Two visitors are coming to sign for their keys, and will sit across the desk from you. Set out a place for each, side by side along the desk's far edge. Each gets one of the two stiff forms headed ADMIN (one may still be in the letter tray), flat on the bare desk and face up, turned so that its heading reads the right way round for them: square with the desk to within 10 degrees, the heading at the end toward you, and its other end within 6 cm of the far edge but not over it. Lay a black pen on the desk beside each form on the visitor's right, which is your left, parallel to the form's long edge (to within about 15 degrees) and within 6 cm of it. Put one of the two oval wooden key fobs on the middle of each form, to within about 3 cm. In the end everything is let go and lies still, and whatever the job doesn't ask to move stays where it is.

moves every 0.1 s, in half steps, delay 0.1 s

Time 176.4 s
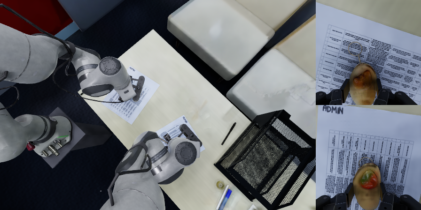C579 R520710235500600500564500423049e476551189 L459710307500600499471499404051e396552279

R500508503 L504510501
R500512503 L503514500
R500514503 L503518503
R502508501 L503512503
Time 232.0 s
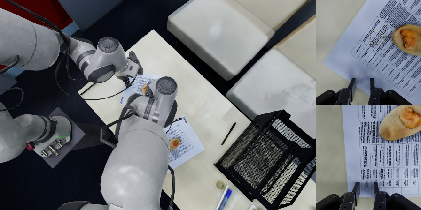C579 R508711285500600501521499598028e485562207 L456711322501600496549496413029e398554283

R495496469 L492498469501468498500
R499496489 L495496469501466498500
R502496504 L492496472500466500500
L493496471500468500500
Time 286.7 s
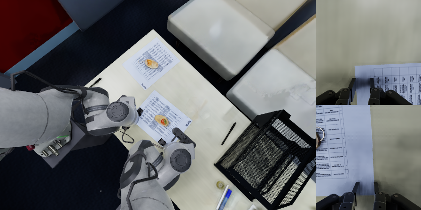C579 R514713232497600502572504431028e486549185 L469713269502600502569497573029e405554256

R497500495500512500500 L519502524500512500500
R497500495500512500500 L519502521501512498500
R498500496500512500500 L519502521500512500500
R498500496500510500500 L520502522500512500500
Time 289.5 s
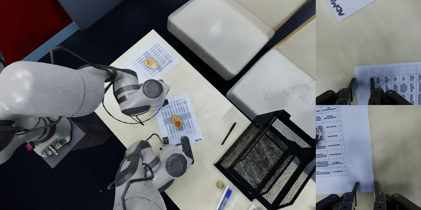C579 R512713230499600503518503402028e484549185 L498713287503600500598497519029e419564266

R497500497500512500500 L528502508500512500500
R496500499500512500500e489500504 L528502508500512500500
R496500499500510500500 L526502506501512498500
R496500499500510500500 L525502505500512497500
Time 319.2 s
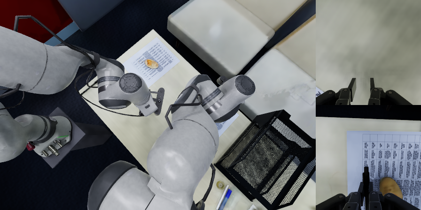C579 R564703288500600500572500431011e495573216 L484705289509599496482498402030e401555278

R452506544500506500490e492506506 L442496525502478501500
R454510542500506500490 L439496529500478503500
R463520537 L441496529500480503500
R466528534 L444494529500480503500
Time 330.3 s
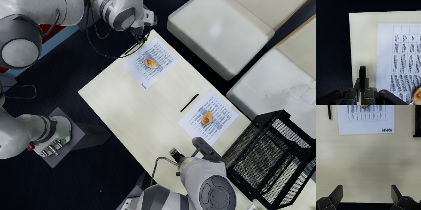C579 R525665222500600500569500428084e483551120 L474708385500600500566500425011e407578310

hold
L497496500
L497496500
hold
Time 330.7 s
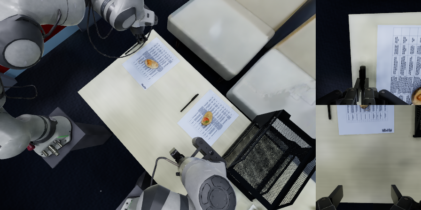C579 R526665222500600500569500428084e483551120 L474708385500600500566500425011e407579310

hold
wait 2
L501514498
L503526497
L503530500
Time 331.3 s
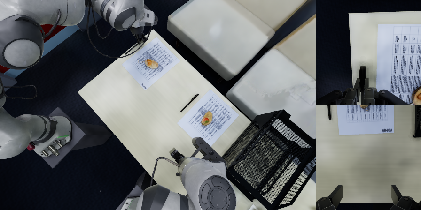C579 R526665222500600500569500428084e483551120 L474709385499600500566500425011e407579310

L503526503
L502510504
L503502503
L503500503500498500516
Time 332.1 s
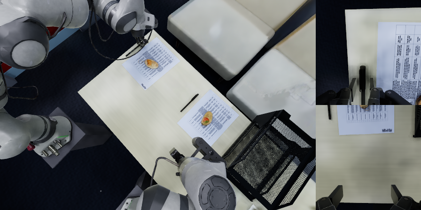C579 R526665222500600500569500428084e483551120 L475713385500600500567500425027e409581312

hold
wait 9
L500476500
L500454500
L489426488
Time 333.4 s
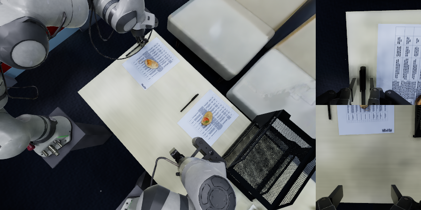C579 R526665222500600500569500428084e483551120 L475709386500600500567500426027e407579310

L479420475
L467436462500500500511
L464454456500500500511
L462468455498500499514
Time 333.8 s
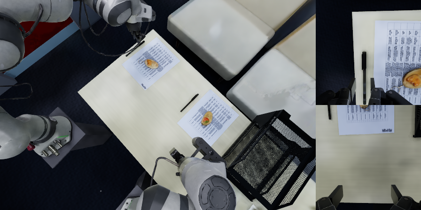C579 R526665222500600500569500428084e483551120 L470695379499600500567501426038e402568303

L467468459500498497506
L464466459501500498511
L464466456500500500506
L465466455500500500511
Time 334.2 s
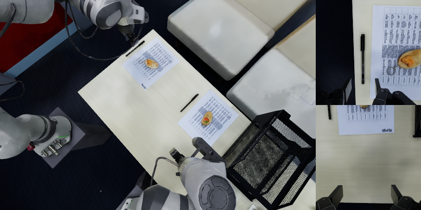C579 R526665222500600500569500428084e483551120 L462688371499600500568500426051e396559295

L465464457500500500506
L464464456501500498513
L464464456501500498508
L464466456500500500513
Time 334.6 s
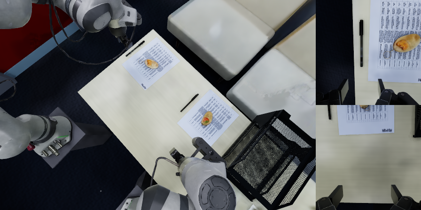C579 R526665222500600500569500428084e483551120 L455680362500600500568500427064e389552286

L464468459500500500506
L465466457500500500511
L464464456500500500506
L462464455500500500513
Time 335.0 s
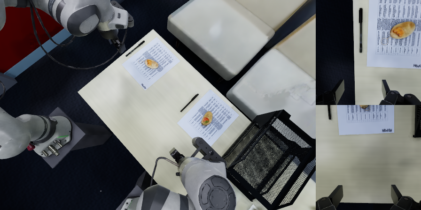C579 R526665222500600500569500428084e483551120 L448673354499600500569500427076e381547276

L464466456500500500507
L466470460500500500511
L469470463500500500505
L481484479
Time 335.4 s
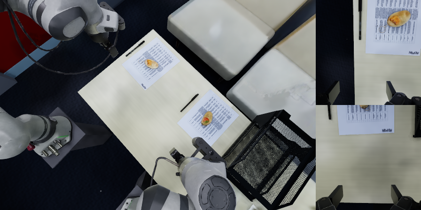C579 R526665222500600500569500428084e483551120 L442666346499600500569500428088e374544267

L492496491
L500506500
hold
hold
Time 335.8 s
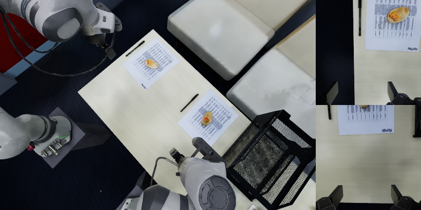C579 R526665222500600500569500428084e483551120 L441666345499600500569500428088e372544264

hold
hold
hold
hold
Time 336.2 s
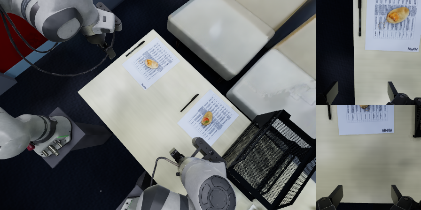C579 R526665222500600500569500428084e483551120 L441666345499600500569500427088e372544264

hold
hold
hold
hold
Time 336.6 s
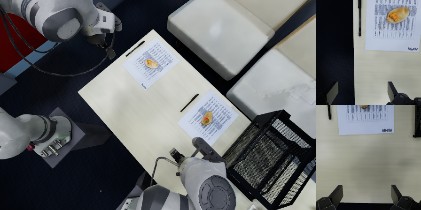C579 R526665222500600500569500428084e483551120 L441666345499600500569500427088e372544264

hold
hold
hold
hold
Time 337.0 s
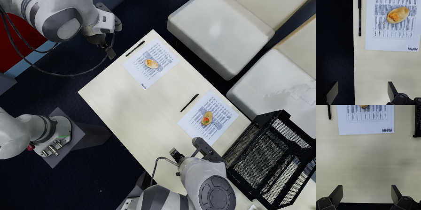C579 R526665222500600500569500428084e483551120 L441666345499600500569500427088e372544264

done
